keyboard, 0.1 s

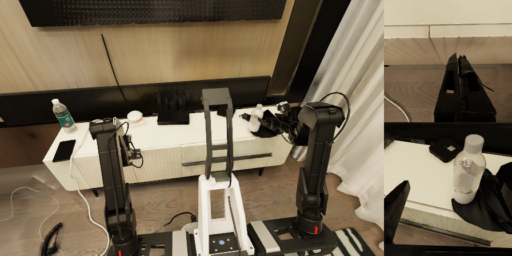R 391 583 761, -34 27 90, 94 0 35, 101. L -311 750 664, -10 67 74, 99 -1 14, 0. Camera 1066, 0 65 76, 100 0 0

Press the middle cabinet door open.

R> d3 f6 w5 q1 L> a1 f10 w1 k1
